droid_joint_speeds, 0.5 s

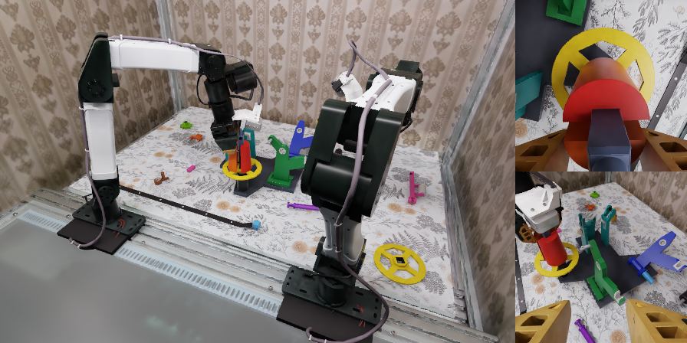R joints -10 66 63 -54 -59 -54, 270 -205 276, 42 79 -45, 89 -46 1, 39. L joints -45 101 91 -71 5 27, 250 43 165, 5 -18 -98, -95 -32 1, 47. Camera -405 -304 598, 76 31 -58, 38 -92 0

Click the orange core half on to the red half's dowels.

[0.00, 0.00, 0.00, 0.00, 0.00, 0.00, 0.57, -0.02, 0.02, 0.04, 0.00, -0.01, -0.05, 0.98]
